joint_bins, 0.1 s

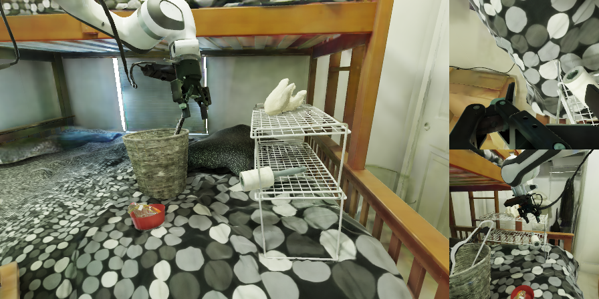R joints 52 21 -41 -88 -7 95 84, 600 97 378, -9 -38 -92, 94 27 -20, 78. Camera 218 -503 505, 60 74 -30, 78 -63 0

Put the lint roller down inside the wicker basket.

130 130 128 122 118 136 122 224
